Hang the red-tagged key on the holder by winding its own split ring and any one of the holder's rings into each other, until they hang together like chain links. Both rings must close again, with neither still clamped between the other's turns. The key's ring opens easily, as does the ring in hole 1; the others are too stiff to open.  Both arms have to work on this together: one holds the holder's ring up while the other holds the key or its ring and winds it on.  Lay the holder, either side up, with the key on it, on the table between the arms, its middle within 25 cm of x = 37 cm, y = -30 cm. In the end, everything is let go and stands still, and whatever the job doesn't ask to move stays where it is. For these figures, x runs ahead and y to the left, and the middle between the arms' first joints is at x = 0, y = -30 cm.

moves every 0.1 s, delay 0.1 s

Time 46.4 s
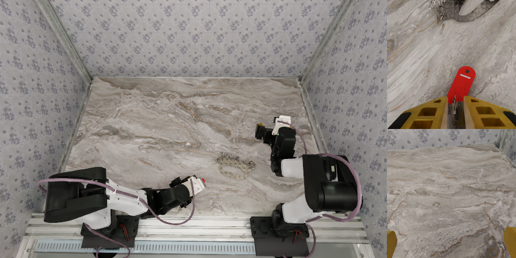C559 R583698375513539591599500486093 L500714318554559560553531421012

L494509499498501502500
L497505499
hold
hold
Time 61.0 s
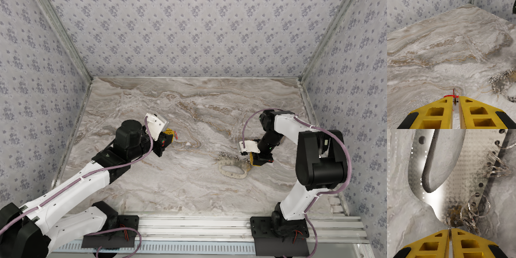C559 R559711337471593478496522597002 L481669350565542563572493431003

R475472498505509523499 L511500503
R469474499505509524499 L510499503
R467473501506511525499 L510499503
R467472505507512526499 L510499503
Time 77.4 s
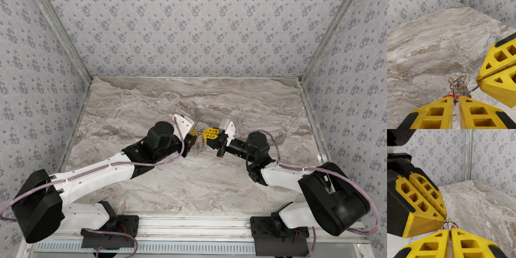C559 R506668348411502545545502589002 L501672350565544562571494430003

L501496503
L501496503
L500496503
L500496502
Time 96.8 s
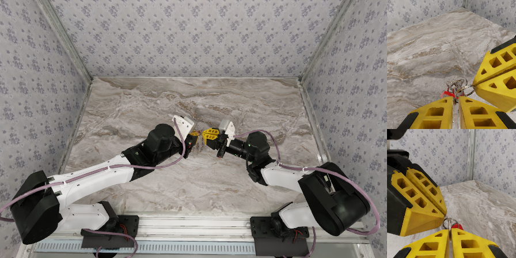C559 R506668348410502544544502590002 L501670349564541565573493432003

R502500503 L499503498
R503500503 L500503498
R502500503 L499503498
R502500503 L499503498
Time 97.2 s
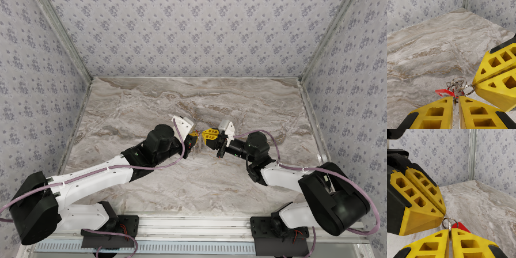C559 R505668347410502543543502590002 L501670349564541565573493432003

R502500503 L499503498
R503500503 L500503499
R502500503 L500503499
R502500502 L500503499
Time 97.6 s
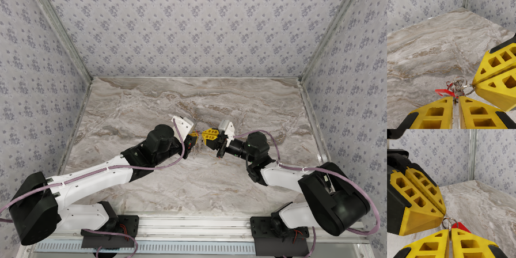C559 R505669347410502543543502590002 L501670348564541565573493432003

R501499502 L500502499
R501499502 L500502500
R501499502
R501499502
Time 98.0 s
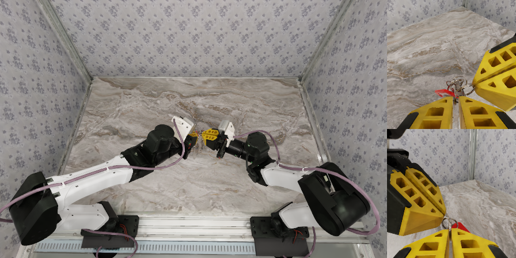C559 R505669347410502543543502590002 L501670348564542565573494432003

R501499502
R501499502
R501499502
R501499502
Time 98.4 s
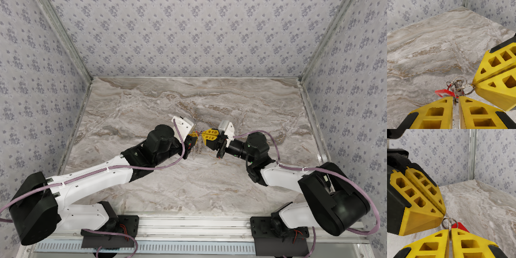C559 R505669347410502543543502590002 L501670348564542565573494432003

R501499502
R501499502
R501498502
R501499502
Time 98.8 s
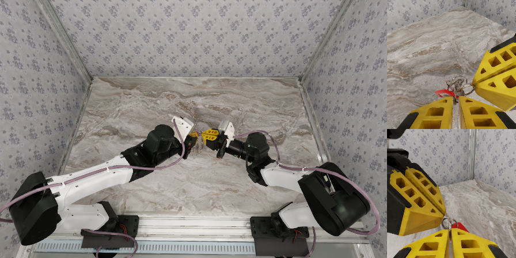C559 R505669347410502543543502590002 L501670348564542565573494432003

R501499502
R501498502
R501499502
R501499502
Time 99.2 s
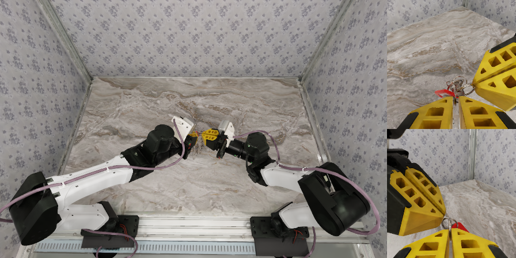C559 R505669347410502543543502590002 L501670348564542565573494432003

R501499502
R501499502
R501498502
R501498502
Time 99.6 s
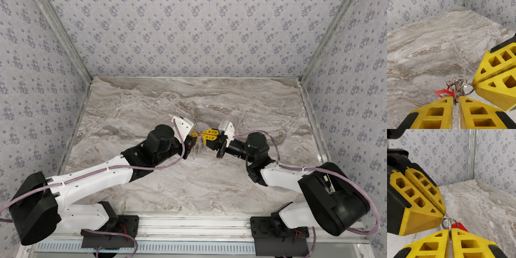C559 R505669347410502543543502590002 L501670348564542565573494432003

R501499502
R501498502
R501498502
R501499502
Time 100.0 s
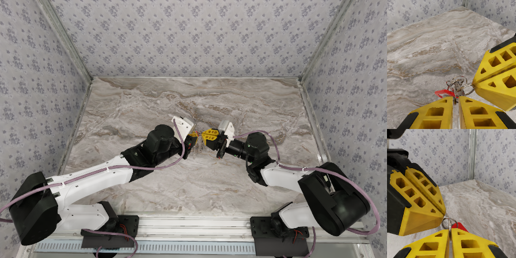C559 R505669347410502543543502590002 L501670348564542565573494432003

R501499502
R501499502
R501499502
R501498502
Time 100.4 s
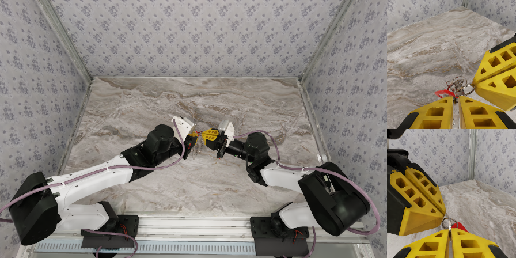C559 R505669347410502543543502590002 L501670348564542565573494432003

R501499502
R501499502
R501498502
R501499502
R501499502
R501499502
R501499502
R501499502
R501498502
R501499502
R501499502
R501499502
R501498502
R501498502
R501499502
R501499502
R501499502
R501498502
R501499502
R501499502
R501499502
R501499502
R501499502
R501499502
R501499502
R501499502
R501499502
R501499502
R501499502
R501499502
R501499502
R501499502
R501499502
R501499502
R501499502
R501499502
R501498502501497500499 L500501499
R502499503501493500499 L499501499
R501499503500489500499 L499502498
R501498504500486500499 L498502498
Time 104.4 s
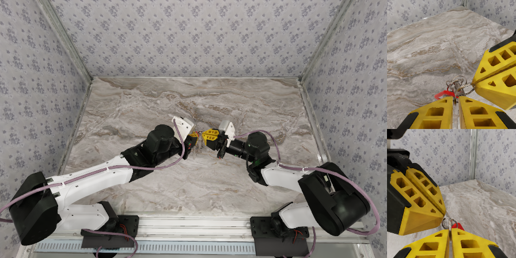C559 R506669347409502541541502591002 L501670348564542564572493431003

R500498505500485500499 L496503499
R500498505501485500499 L496502498
R500497505501489501499 L496502498
R500496505501493501499 L497500499
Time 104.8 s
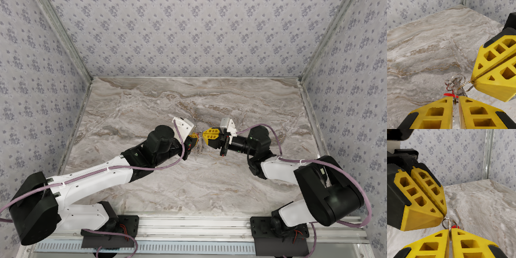C559 R506670347404503529529504596002 L501671348564543563572493431003

R500495505502496501499 L497499499
R500493505502498501499 L497498500
R500493505502498501499 L497498500
R500494506 L497498500
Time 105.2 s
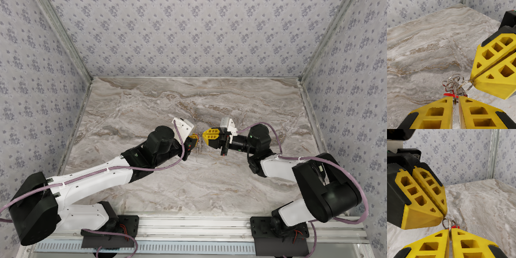C559 R506670347403503526526504597002 L501672347565543563572493431003

R500495506 L497499501
R501497506 L498501501
R502497506 L499501501
R502497506
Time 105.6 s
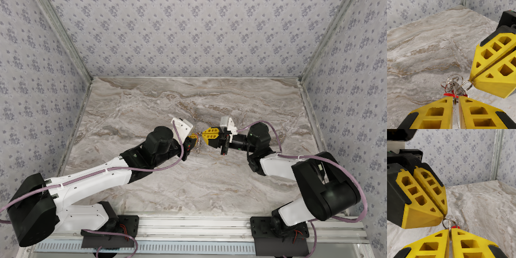C559 R505669347403502523523503597002 L500671347565542564572493431003

R502497506
R502497506
R502497506 L499501501
R502497506 L499501501
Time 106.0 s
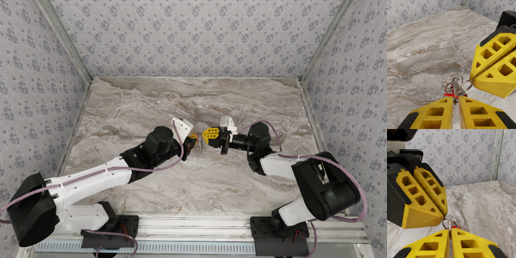C559 R505669347403502523523503597002 L500671347565542564572493431003

R501497506 L499501501
R502498506 L499501501
R502498506 L499501501
R501498506 L499502501
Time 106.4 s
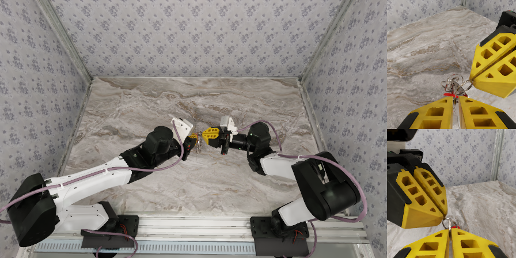C559 R505669347403502523523503597002 L500671347565542564572493431003

R501498506 L499501501
R502498506 L499501501
R502498506 L499502501
R502498506 L499501501
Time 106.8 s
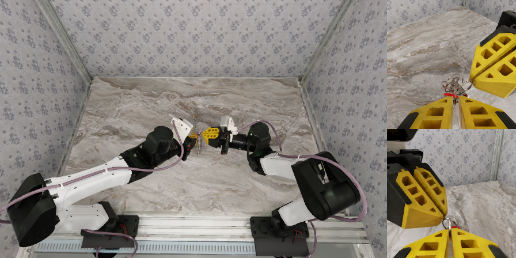C559 R505669347403502522523503597002 L500671347565542564572493431003

R502498506 L499501501
R501498505 L499501501
R501498505 L499502501
R502498506 L499502501
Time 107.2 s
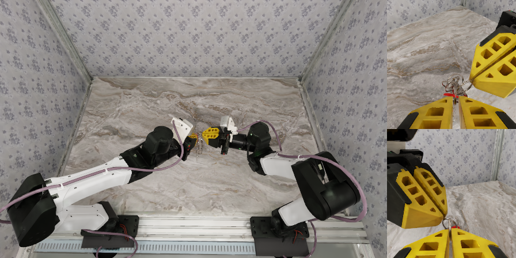C559 R505669347403502522523503597002 L500671347565542564572493431003

R502498506 L499502501
R501498505 L499501501
R502498505 L499501501
R502498505 L499502501
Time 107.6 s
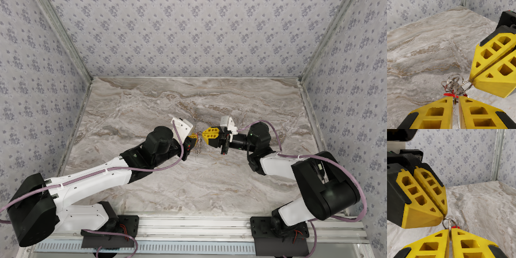C559 R505669347403502522522503597002 L500671347565542564572493431003

R502498505 L499501501
R501498505 L499502501
R501498505 L499502501
R502498505 L499502501
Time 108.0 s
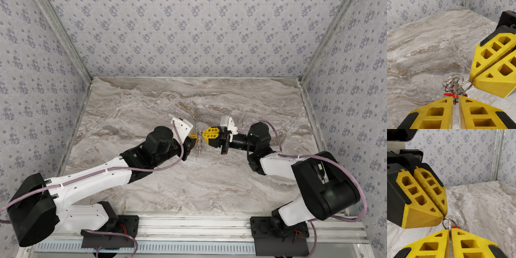C559 R505669347403502522522503597002 L500671347565542564572493431003

R502498505 L499501501
R501498505 L499502501
R501498505 L499502501
R502498505 L499502501
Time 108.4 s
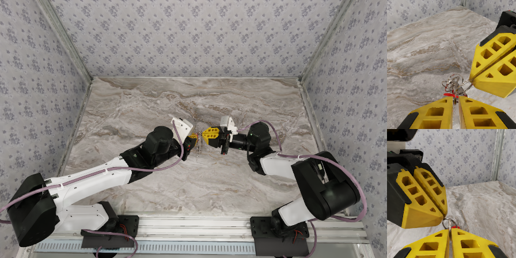C559 R505669347403502522522503597002 L500671347565542564572493431003

R502498505 L499501501
R502498505 L499502501
R501498505 L499502501
R501498505 L499501501
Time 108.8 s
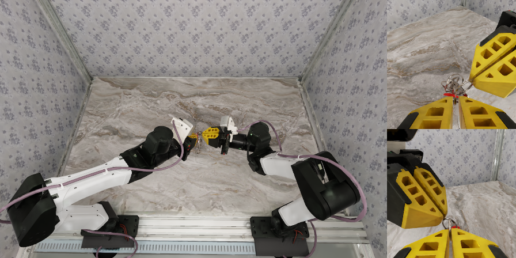C559 R505669347403502522522503597002 L500671347565542564572493431003

R502498505 L499502501
R502498505 L499501501
R501498505 L499501501
R501498505 L499502501
R502498505 L499502501
R502498505 L499502501
R501498505 L499502501
R501498505 L499502501
R501498505 L499502501
R501498505501506501499 L499502501
R501498504501510501499 L499502501
R501498504501513500499 L499502501
R502499503500516500499 L499503499
R503499501500518500499 L501503498
R504500500500518500499 L502503497
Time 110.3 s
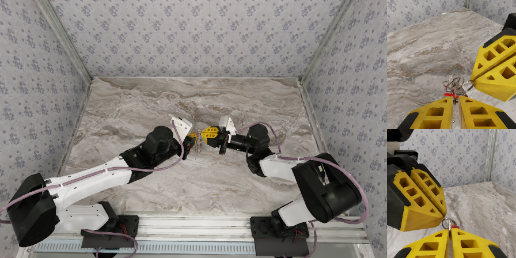C559 R505668347404502529529502596002 L500670348563541566574494433003

R504501500499518500499 L502504497
R504502500499518500499 L503505497
R505502500499514500499 L503505496
R506502500499510499499 L503505496498503500498
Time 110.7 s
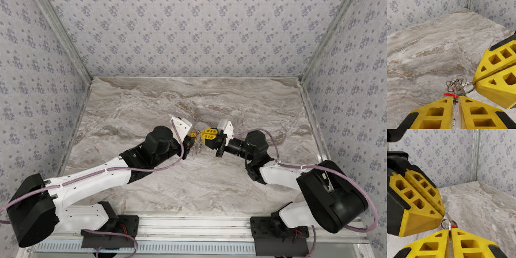C559 R504668347409501542542502591002 L499670348562541567575494434003

R506502500499507499499 L504505496498503500498
R506502500500506499499 L504505495498503500498
R506503500500505500499 L504505495498503500498
R506503500500505500499 L504506495498503500498
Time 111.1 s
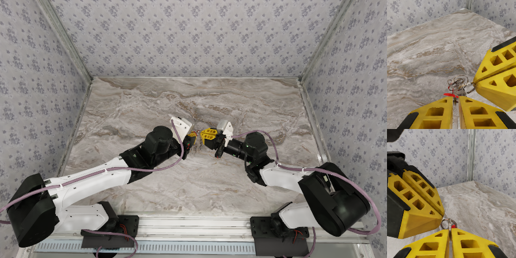C559 R504668348411502545545502589002 L499670348562540567575495434003

R505503498500504500499 L504506495498504500498
R504503497500504500499 L504506495498504500498
R504503497500503500499 L504505495498504501498
R504503497500503500499 L504505495498504501498
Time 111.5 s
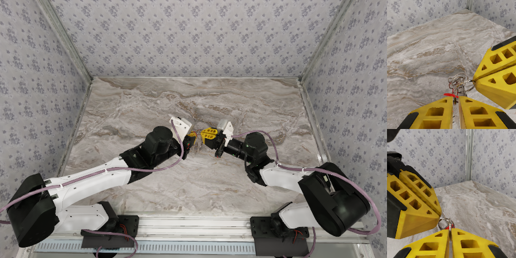C559 R504668348411502546546502589002 L499670349562540567575494434003

R504502497500503500499 L504505495498504501498
R504502497500503500499 L504505495498504501498
R504502497500503500499 L504505495498504501498
R504502497500503500499 L504505495498504501498
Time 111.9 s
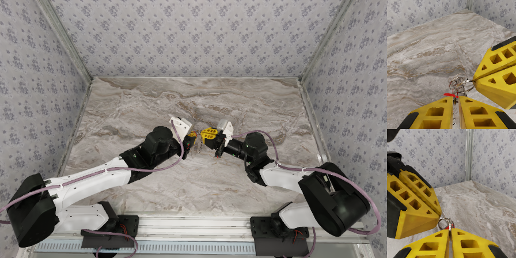C559 R504668348411502546546502589002 L499670349562540567575494434003

R504502497500503500499 L504505495498504501498
R504502497500503500499 L504505495498504501498
R504502497500503500499 L504505495498504501498
R504502497500503500499 L504505495498504501498
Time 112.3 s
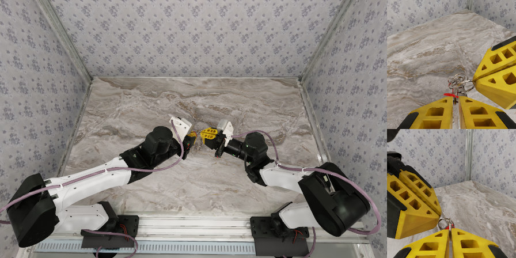C559 R504668348411502546546502589002 L499670349562540567575494434003

R504502497500503500499 L504505495498504501498
R504502497500503500499 L504505495498504501498
R504502497500503500499 L504505495498504501498
R504502497500503500499 L504505495498504501498
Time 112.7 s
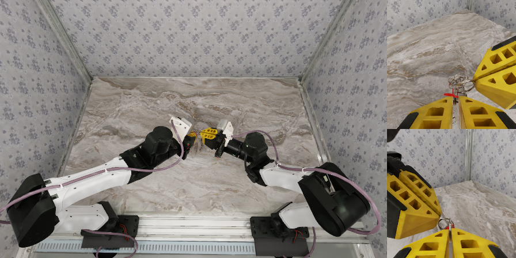C559 R504668348411502546546502589002 L499670349562540567575494434003

R504502497500503500499 L504505495498504501498
R504502497500503500499 L504505495498504501498
R504502497500503500499 L504505495498504501498
R504502497500503500499 L504505495498504501498
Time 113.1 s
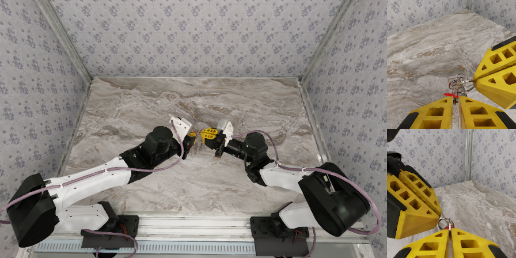C559 R504668348411502546546502589002 L499670349562540567575494434003

R504502497500503500499 L504505495498504501498
R504502497500503500499 L504505495498504501498
R504502497500503500499 L504505495498504501498
R504502497500503500499 L504505495498504501498
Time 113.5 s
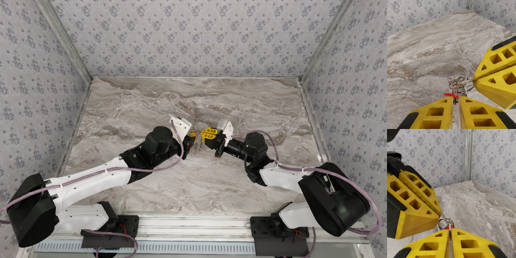C559 R504668348411502546546502589002 L499670349562540567575494434003

R504502497500503500499 L504505495498504501498
R504502497500503500499 L504505495498504501498
R504502497500503500499 L504505495498504501498
R504502497500503500499 L504505495498504501498
R504502497500503500499 L504505495498504501498
R504502497500503500499 L504505495498504501498
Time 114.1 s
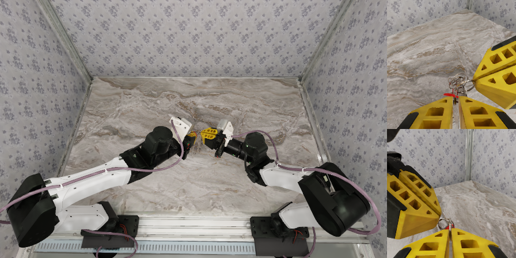C559 R504668348411502546546502589002 L499670349562540567575494434003

R504502497500503500499 L504505495498504501498
R504502497500503500499 L504505495498504501498
R504502497500503500499 L504505495498504501498
R504502497500503500499 L504505495498504501498
R504502497500503500499 L504505495498504501498
R504503497500503500499 L504505495498504501498
R504502497500503500499 L504505495498504501498
R504502497500503500499 L504505495498504501498
R504502497500503500499 L504505495498504501498
R504502497500503500499 L504505495498504501498
R504502497500503500499 L504505495498504501498
R504502497500503500499 L504505495498504501498
R504502497500503500499 L504505495498504501498
R504502497500503500499 L504505495498504501498
R504502497500503500499 L504505495498504501498
R504502497500503500499 L504505495498504501498
R504502497500503500499 L504505495498504501498
R504503496500505500499 L504506494502504497498
R505503496500508500499 L504506494506504494498
R505502495500510500499 L503505494510504491498
R507500496501511500499 L504502495512503490498
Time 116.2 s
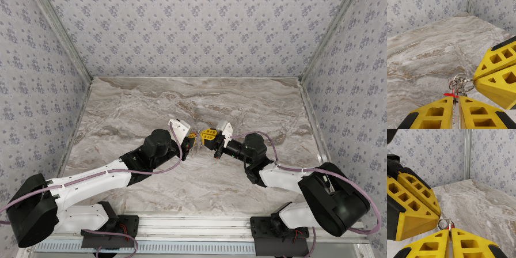C559 R504669347412503548548503588002 L499671348564536568575494434003

R508496497502511501499 L505497496514503489498
R510494498503512501499 L506495498515503489498
R510495500502513501499 L506496499516502489498
R511497500502514501499 L506497499516502489498
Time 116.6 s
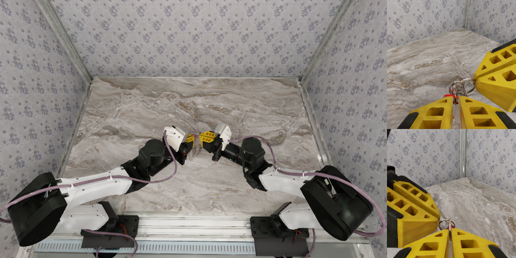C559 R503670346415504552553503585002 L498672347567521571573493432003

R511496499502513501499 L505496499517502489498
R510494498503513501499 L505494498517502489498
R510492498503510502499 L504492498514501492498
R509492498504507502499 L503491498510501495498
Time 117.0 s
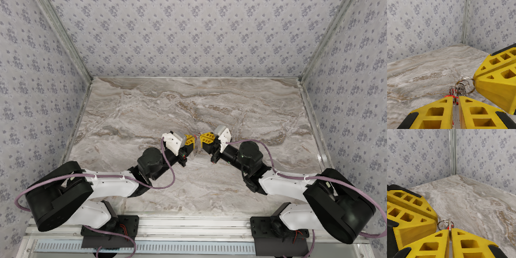C559 R504671346420506560561503580002 L499674347569506572572494431003

R508492498504505502499 L502491498507501497498
R508493498503504502499 L502493498506501498498
R508495498503504501499 L503495498505501499498
R508496498502504501499 L503496498505501499498
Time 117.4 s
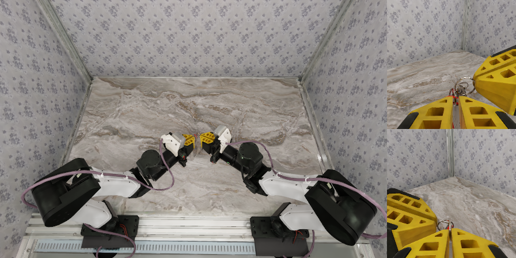C559 R504670346421505561562502579002 L499673347569501572572494431003

R508497498502504501499 L503496498504501500498
R508497498502504501499 L503497498504501500498
R508497498502504501499 L503497498504501500498
R508497498502504501499 L503497498504501500498
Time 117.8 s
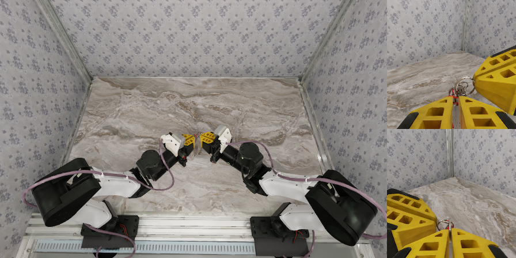C559 R504670346421504562562502579002 L499672347569501572572494431003

R508497498502504501499 L503497498504501500498
R508497498502504501499 L503497498504501500498
R508497498502504501499 L503497498504501500498
R508497498502504501499 L503497498504501500498
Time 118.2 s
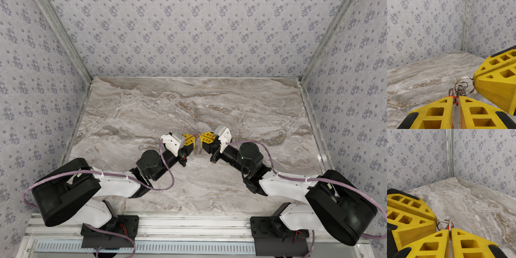C559 R504670346421504562562502579002 L499672347569501572572494431003

R508497498502504501499 L503497498504501500498
R508497498502504501499 L503497498504501500498
R508497498502504501499 L503497498504501500498
R508497498502504501499 L503497498504501500498
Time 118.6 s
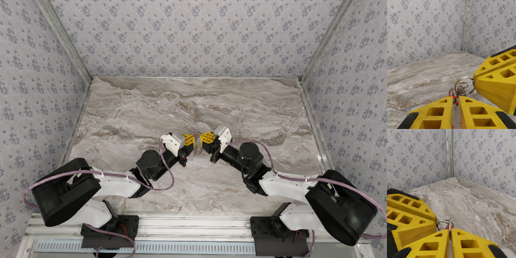C559 R504670346421504562562502579002 L499672347569501572572494431003

R508497498502504501499 L503497498504501500498
R508497498502504501499 L503497498504501500498
R508497498502504501499 L503497498504501500498
R508497498502504501499 L503497498504501500498
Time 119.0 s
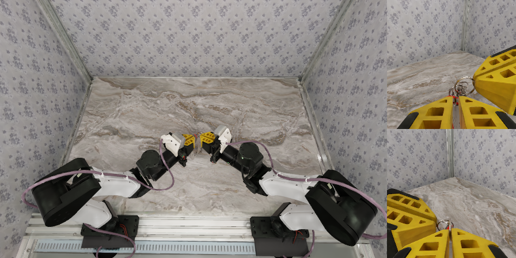C559 R504670346421504562562502579002 L499672347569501572572494431003

R508497498502504501499 L503497498504501500498
R508497498502504501499 L502497498504501500498
R508497498502504501499 L503497498504501500498
R508497498502504501499 L503497498504501500498
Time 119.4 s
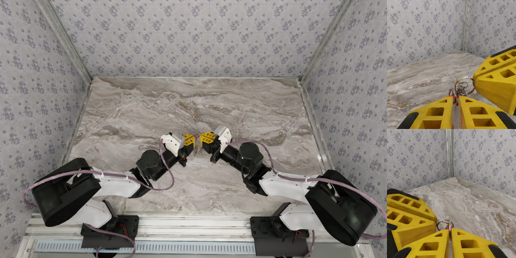C559 R504670346421504562562502579002 L499672347569501572572494431003

R508497498502504501499 L503497498504501500498
R508497498502504501499 L502497498504501500498
R508497498502504501499 L503497498504501500498
R508497498502504501499 L503497498504501500498
R508497498502504501499 L503497498504501500498
